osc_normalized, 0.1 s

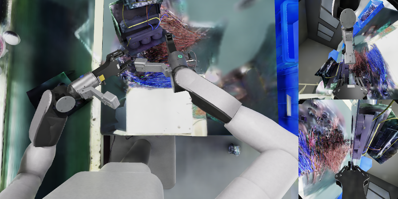R 549 -148 146, 80 15 -58, 57 11 81, 3. L 450 5 195, 61 -71 -34, -58 -11 -81, 38. Camera 255 -118 848, 6 6 -100, 1 -100 -6

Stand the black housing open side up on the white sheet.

[0.000, 0.000, 0.000, 0.000, 0.000, 0.000, 1.00, 0.042, -0.038, -0.020, 0.000, 0.000, 0.000, -0.06]
